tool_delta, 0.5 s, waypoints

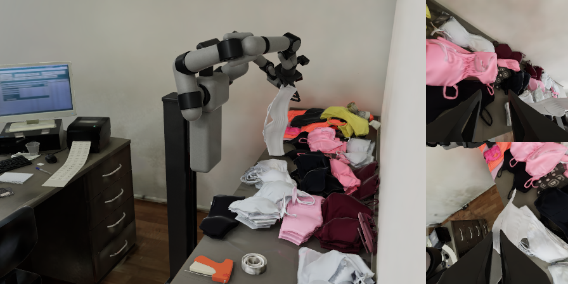R 310 417 1868, 0 75 67, 65 51 -57, 9. L 444 576 2245, 59 44 -67, -30 -66 -69, 40. Base. Camera 849, 0 34 94, 100 0 0

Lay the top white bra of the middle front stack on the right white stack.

R443534425492498516491 L500500500500500500501 B500500502
